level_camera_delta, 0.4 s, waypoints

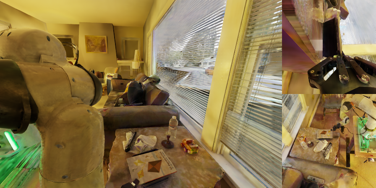R -10 533 366, 58 -1 81, 0 -100 -1, 5. Camera 587, 1 28 96, 100 -2 0

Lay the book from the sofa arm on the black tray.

R499499500500499500518
